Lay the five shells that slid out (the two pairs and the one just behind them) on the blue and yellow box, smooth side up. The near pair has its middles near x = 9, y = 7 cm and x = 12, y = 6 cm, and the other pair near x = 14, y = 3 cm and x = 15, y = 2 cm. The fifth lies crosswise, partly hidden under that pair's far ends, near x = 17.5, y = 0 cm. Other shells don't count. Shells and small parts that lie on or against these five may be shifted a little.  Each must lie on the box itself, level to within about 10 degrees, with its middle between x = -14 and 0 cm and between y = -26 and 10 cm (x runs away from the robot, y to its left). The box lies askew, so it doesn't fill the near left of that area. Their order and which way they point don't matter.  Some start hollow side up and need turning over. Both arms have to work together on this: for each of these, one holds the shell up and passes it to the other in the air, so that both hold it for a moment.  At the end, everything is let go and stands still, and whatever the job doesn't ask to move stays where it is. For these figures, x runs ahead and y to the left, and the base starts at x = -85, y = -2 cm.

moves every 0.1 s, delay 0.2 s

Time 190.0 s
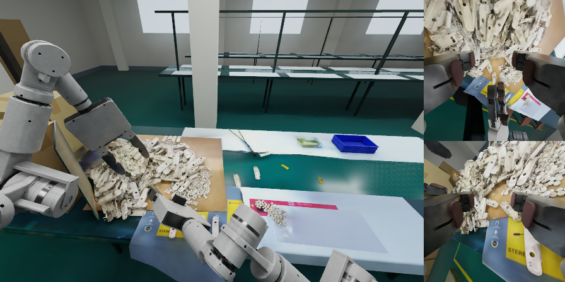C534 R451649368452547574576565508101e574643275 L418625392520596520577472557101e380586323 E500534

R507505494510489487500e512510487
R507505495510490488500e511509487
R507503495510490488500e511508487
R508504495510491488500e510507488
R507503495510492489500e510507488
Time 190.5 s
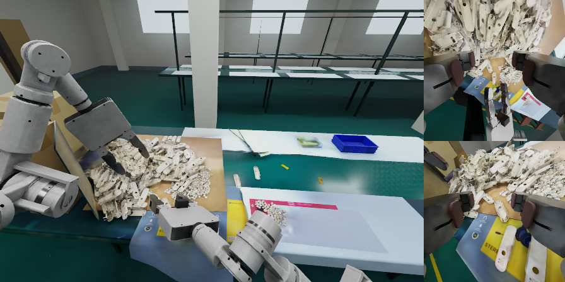C534 R454651365448544573584539537101e580648269 L418625392520596520577472557101e380586323 E500534

R507503495509492490500e509506489
R506502496508493491500e509505489
R506502496507494492500e507504490
R505501496507495493500e507504492
R505501498506496494500e506503493
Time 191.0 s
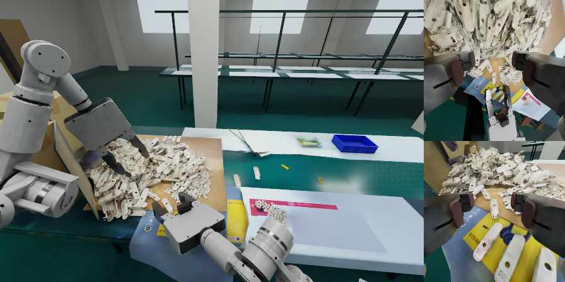C534 R457652363445542572583514555101e585651263 L418625392520596520577472557101e380586323 E500534

R504501498504496495500e504502494
R503501498503497497500e503501496
R502501499e502501498
Re499500500
hold
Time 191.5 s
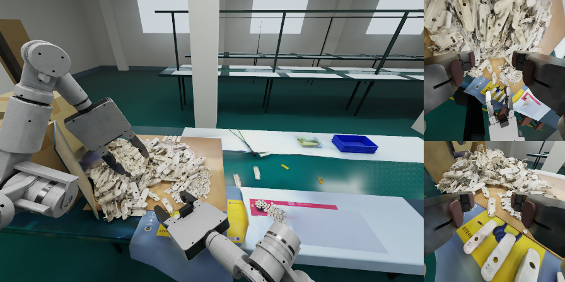C534 R459652361444541572579501561101e587653260 L418625392520596520577472557101e380586323 E500534

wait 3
R498501502500500499460
R495502504500500499460
R493502504500499500493
R494504505
R497503503
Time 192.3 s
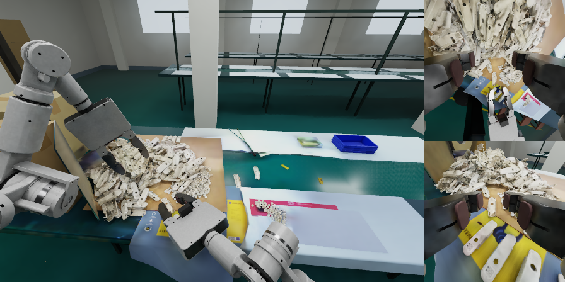C534 R458653362444541572579501561057e587653260 L418625392520596520577472557101e380586323 E500534

R498504502
R497505503
R497505503
R498504502
R498504501
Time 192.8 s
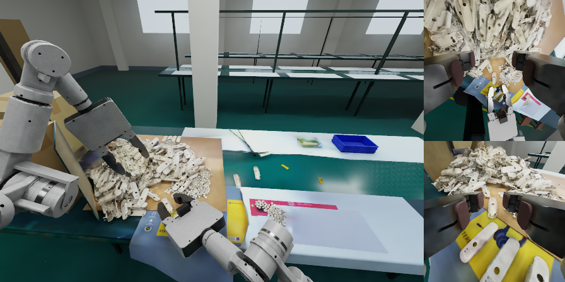C534 R456655364443541572579501562057e587652261 L418625392520596520577472557101e380586323 E500534

R499504501
R499504501
R499505501
R499504501
R500503500
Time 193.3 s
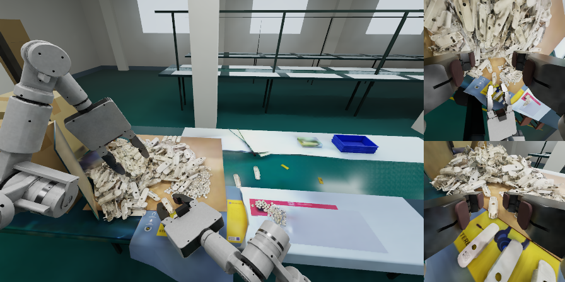C534 R455657365443541572578501562057e587652261 L418625392520596520577472557101e380586323 E500534

R500503500
R500503501
R500503500
R500502500
R500502500
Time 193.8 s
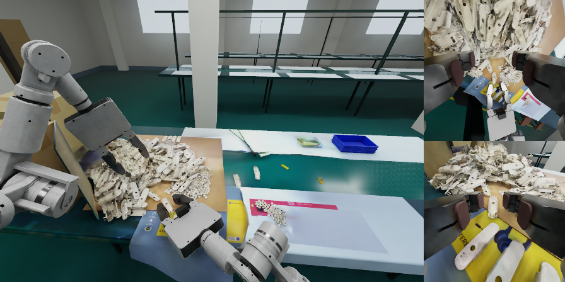C534 R455658365443540572578500562057e587652261 L418625392520596520577472557101e380586323 E500534

R500502500
R500503500e502499504
R500503500e502499504
hold
R500501500
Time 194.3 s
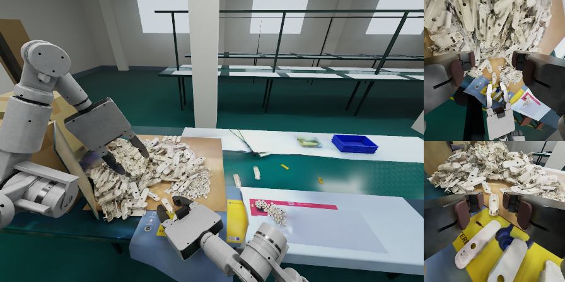C534 R455660365443541571578501562057e588653261 L418625392520596520577472557101e380586323 E500534

R500502500
R500502500
R500502500
R500502500
hold
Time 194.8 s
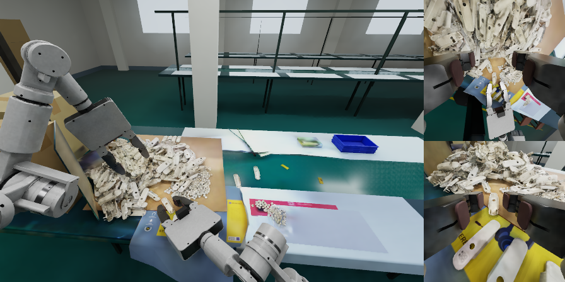C534 R455661365443541572578501562057e588653261 L418625392520596520577472557101e380586323 E500534

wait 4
R500502501
R500503501
R500503501500499499496
R500504501
R500502501500500500495
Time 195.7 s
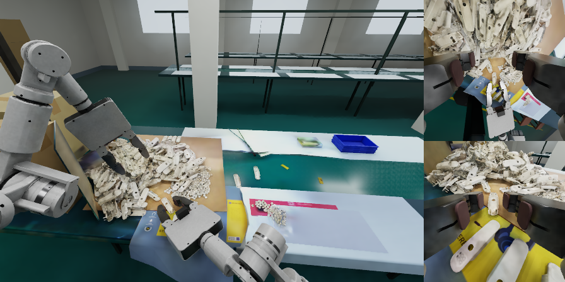C534 R455661365443540572578500562054e589653261 L418625392520596520577472557101e380586323 E500534

R499501501500501500495
R499501501500501500496
R499501500500500500495
R499501500
R499501501
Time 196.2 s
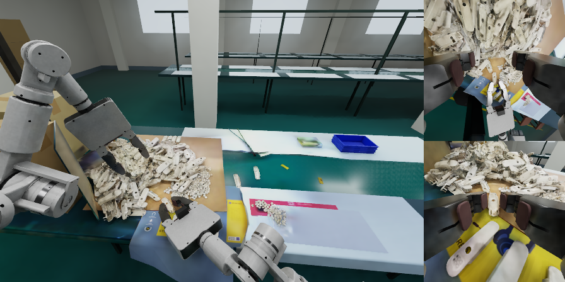C534 R454661366443540572578499562040e588652261 L418625392520596520577472557101e380586323 E500534

R499501501500500500495
R500501501500500500494
R499501500
R499501501
R500501501499500500494
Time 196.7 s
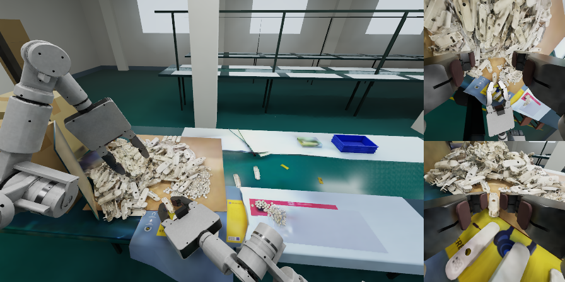C534 R454662367443540572578499562034e588652262 L418625392520596520577472557101e380586323 E500534

R500501500499500500493
hold
hold
hold
hold
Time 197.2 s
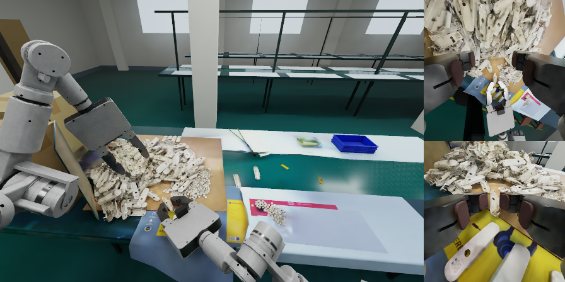C534 R454662367443540572578499562025e588652262 L418625392520596520577472557101e380586323 E500534

hold
hold
R500498500
R499494501
R499490501
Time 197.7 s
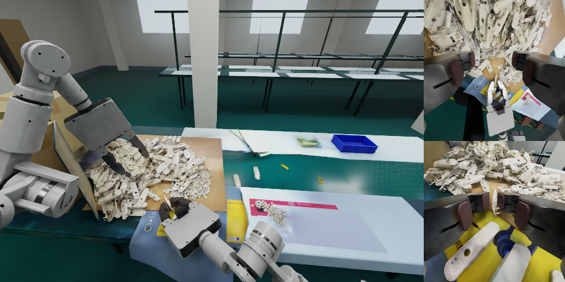C534 R454662367443541572578500562026e588652262 L418625392520596520577472557101e380586323 E500534

R500487500
R499485500502496502500
R498484501504493504500
R502489504504494503500
R501490504504493503500
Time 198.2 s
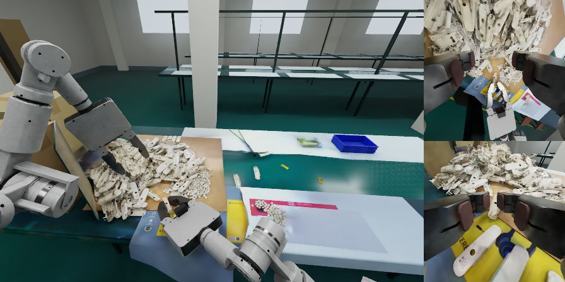C534 R453658366439539569576501565026e590651265 L418625392520596520577472557101e380586323 E500534

R499488504505491505500
R501493504503494503500
R502495505503494502500
R497488504505491504500
R500492505504494503500
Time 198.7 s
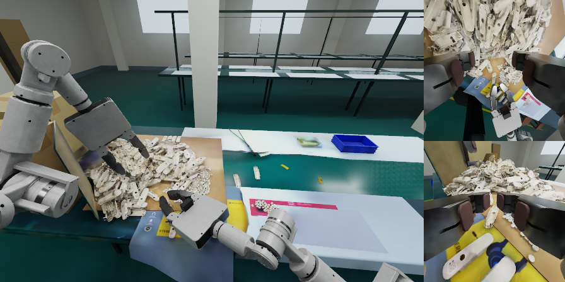C534 R452651367428529563566501575026e605649272 L418625392520596520577472557101e380586323 E500534

R503500505
hold
hold
hold
hold
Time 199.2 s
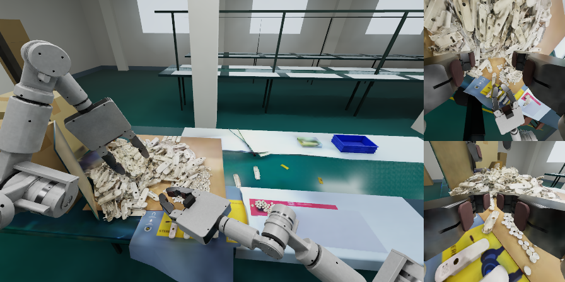C534 R452649369423524559561500580026e612647277 L418625392520596520577472557101e380586323 E500534

hold
R503501495498506498515
R506502490496511496515
R501498489497507499500
R501500490497507499514
R506506491495511497513
R501502491497507499500
R499502493497507499500
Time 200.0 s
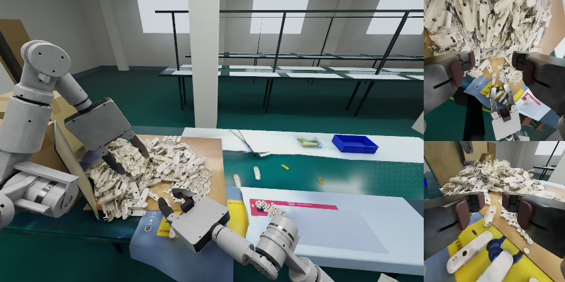C534 R456652366435532569573500569053e598652265 L418625392520596520577472557101e380586323 E500534

R503508494496510497500
R498503493497506498500
R497503495497505499500e476498485
R499507497497507498500
R498505497498504499500
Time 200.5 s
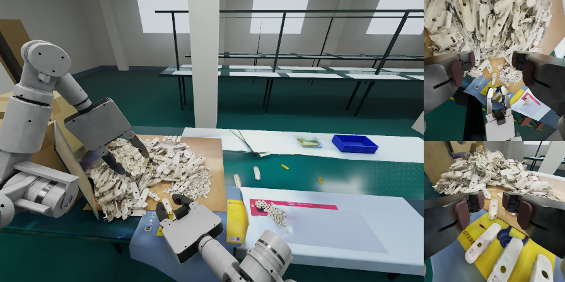C534 R456653363447538575582500558053e583653254 L418625392520596520577472557101e380586323 E500534

R497504499
R498506501
R499506501e505500509
R499506502e506499511
R499504503
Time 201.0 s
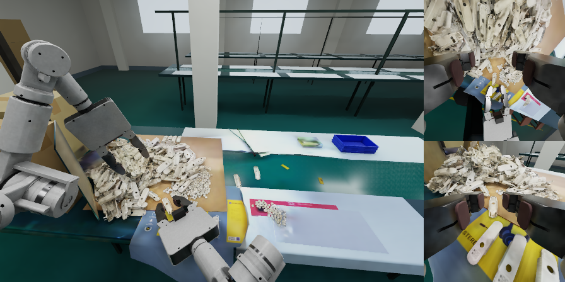C534 R456656362451541577585501553053e577652250 L418625392520596520577472557101e380586323 E500534

R499504501
R499503501
R499503501
R499503501e504499509
R499503502e504499510
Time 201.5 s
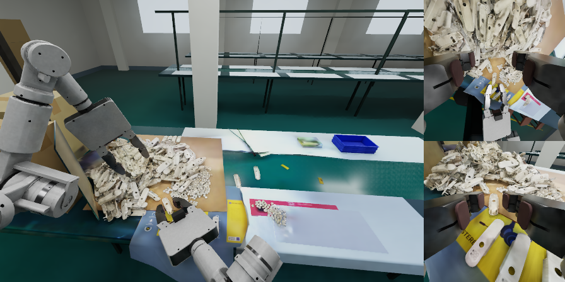C534 R455659363451541577585501553053e578652253 L418625392520596520577472557101e380586323 E500534

R499502502
R499502501
R499502501
hold
R500502501e503499508
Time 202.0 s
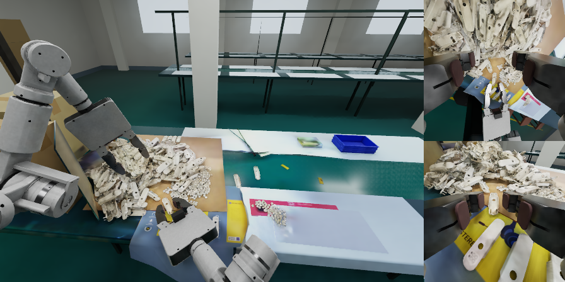C534 R455660364451541577585501553053e580652255 L418625392520596520577472557101e380586323 E500534

R500502501e503499509
R499501502
R499502501
R499502501
hold
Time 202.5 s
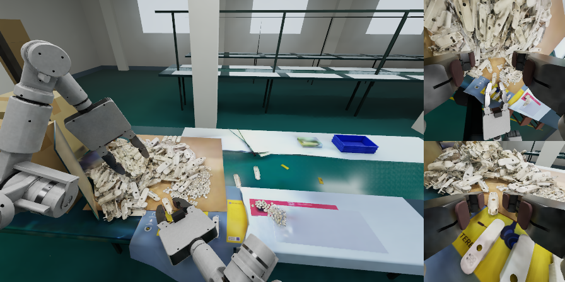C534 R454661364451541577585500553053e580652257 L418625392520596520577472557101e380586323 E500534

R499501501
R499502501e502498508
R500502501e503498509
hold
hold
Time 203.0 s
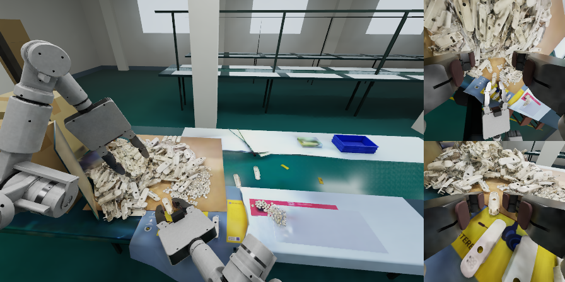C534 R454662365451541577585501553053e581652259 L418625392520596520577472557101e380586323 E500534

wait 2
R499501501500501500496
R499502502500502500500
R498501501
R498501501
R499501501500500500494
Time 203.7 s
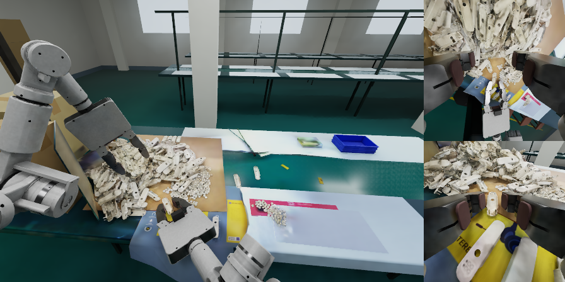C534 R454663366452541578585500552048e580651259 L418625392520596520577472557101e380586323 E500534

R500500501500500500493e503499507
R500500501e503498509
R499500501
R499501501500500500494
R499500501500500500494
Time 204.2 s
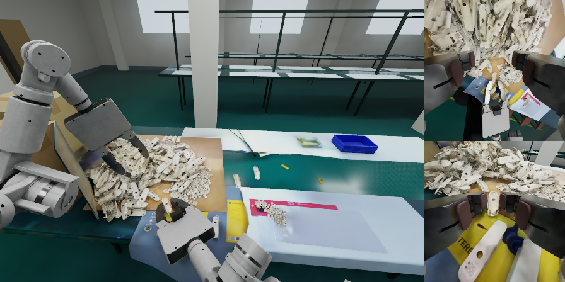C534 R453663366452541578585501552040e580651261 L418625392520596520577472557101e380586323 E500534

R500500502
R500500502
R499501501501500500494
R499501501500500500493
Re502498508
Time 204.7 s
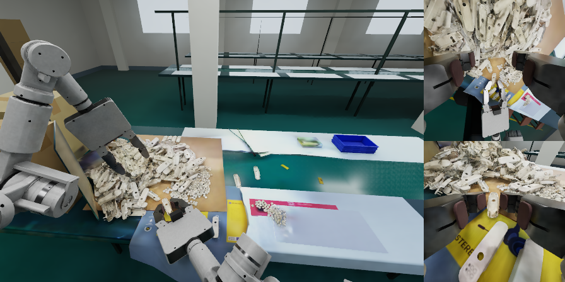C534 R453663367452540578585501552030e580651261 L418625392520596520577472557101e380586323 E500534

Re502498507
hold
hold
hold
hold
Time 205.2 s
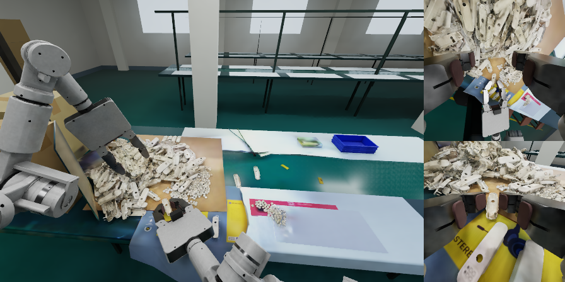C534 R452663367452541578585501552026e580650263 L418625392520596520577472557101e380586323 E500534

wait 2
R500497500
R500495500
R500490500
R499486500
R499491500
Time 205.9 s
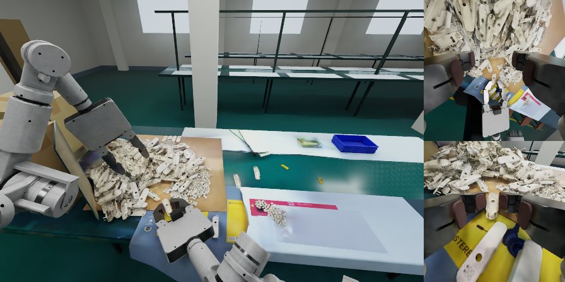C534 R453663367453541578586501552026e580650263 L418625392520596520577472557101e380586323 E500534

R500497500
hold
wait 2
R498494500502495502500
R498489501504489503500
R502490505505489503500
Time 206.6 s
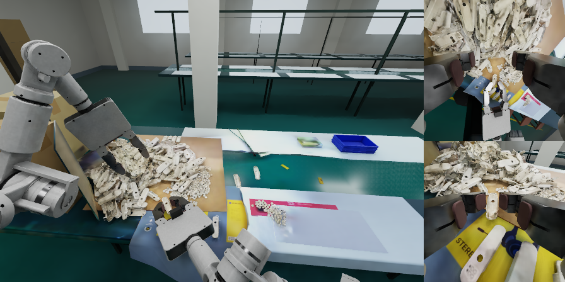C534 R452660367451541577585501553026e581650265 L418625392520596520577472557101e380586323 E500534

R502490506505489504500
R500492505504488503500
R501492506505489503500
R500491507505489503500e538487522
R500493506504489503500
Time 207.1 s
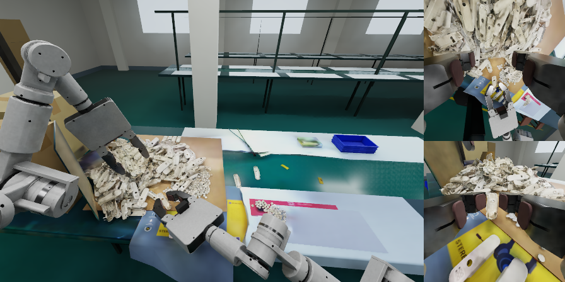C534 R450652367431529567570502571026e602648275 L418625392520596520577472557101e380586323 E500534

R502496506486500515500
R503502504466510526500
R500502499461512530500
R500501499461512530500
R500501499461512529500
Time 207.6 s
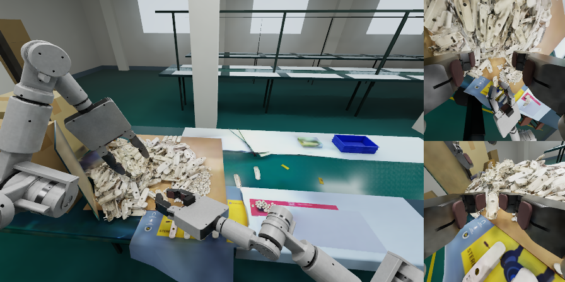C534 R450650369423524559563541566026e609648275 L418625392520596520577472557101e380586323 E500534

R500500500461512529500
R500500500461512530500
R500500499461512530500e458505454
R499501499461512529500e455500456
R499500499460513530500
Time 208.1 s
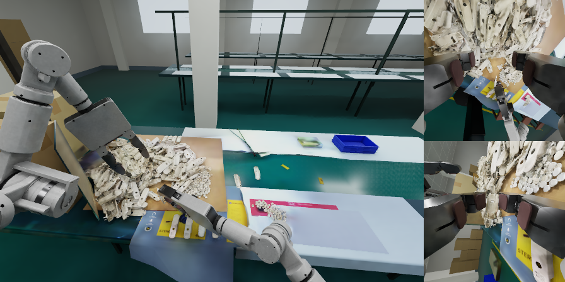C534 R451649370423524559528596498026e593654253 L418625392520596520577472557101e380586323 E500534

R499499499461513530500
R499498499461512530500e465489474
R499498500461512530500e470489481
R500499500462512529500
R499499499462512529500
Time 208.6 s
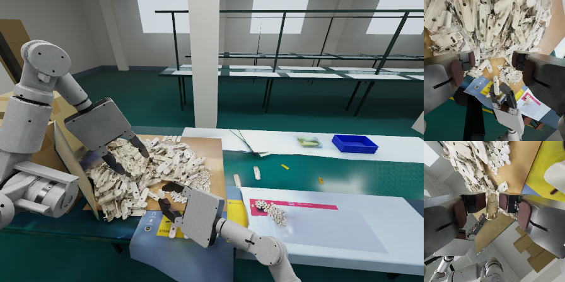C534 R451650370423524559467564431026e571651234 L418625392520596520577472557101e380586323 E500534

R499499500462512530500e470482485
R499499500479507517500e490494495
R500500500497501502500
hold
hold
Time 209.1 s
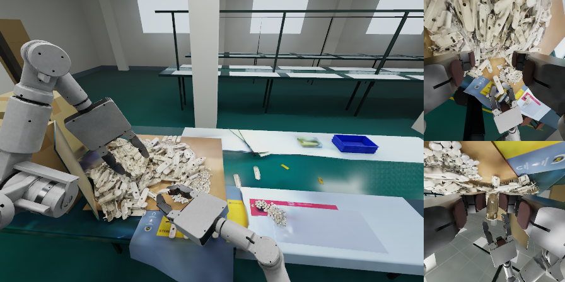C534 R451650370423524559439500421026e557644227 L418625392520596520577472557101e381586323 E500534

hold
L505502498499499500500e503499501
L517509493494497500500e512496503
L531518487488495500500e523491506
L541523480484493501500e531488507
L544523475483491503500e536485507
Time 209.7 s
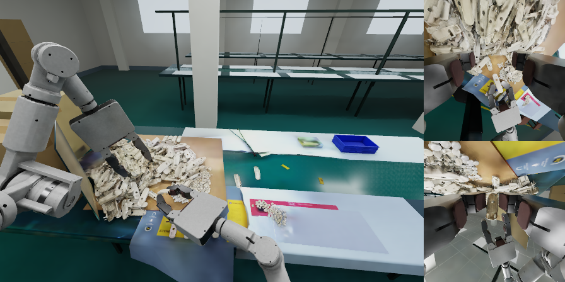C534 R451651370423524559439500421026e557644227 L423629389519597514575476561101e384585324 E500534

L541521472483490505500e537484505
L534518472485491506500e534485503
L525513477489493505500e527489501
L515507486494496503500e516494500
L506502494e506498500
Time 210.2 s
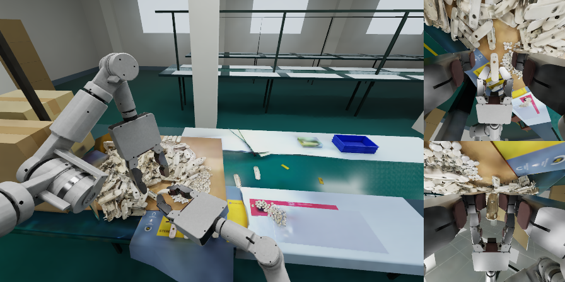C534 R451651370423524559439500421026e557644227 L443640376512599488564502577101e401577327 E500534

L501500499
hold
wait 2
L499504502501499500500
L499509503
L499510503501499499500
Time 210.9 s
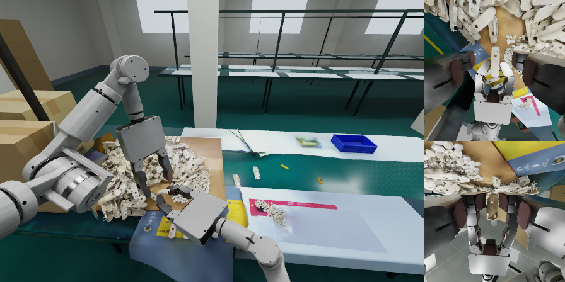C534 R451651370423524559439500421026e557644227 L446641373511598485562505579101e405577327 E500534

L499508503502498499500
L498508502
L499505501
L500504500
L501505500
